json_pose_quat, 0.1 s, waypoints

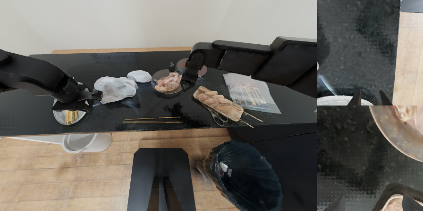R 545 -118 114, -7 4 -100, 94 -32 -8, 55. L 390 317 151, -1 0 -100, -100 -3 1, 17. Base. Camera 218 25 478, 50 0 -87, 0 -100 0
{"right": {"position": [0.545, -0.118, 0.114], "rotation": [0.036, -0.813, -0.581, 0.016], "gripper": 0.055}, "left": {"position": [0.390, 0.317, 0.151], "rotation": [0.005, 0.716, -0.698, -0.002], "gripper": 0.017}, "base": [0.000, 0.000, 0.000]}

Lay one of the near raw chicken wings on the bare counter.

{"right": {"position": [0.575, -0.068, 0.114]}, "left": {"position": [0.390, 0.377, 0.161], "rotation": [0.010, 0.717, -0.697, -0.006], "gripper": 0.018}, "base": [0.000, 0.000, 0.001]}
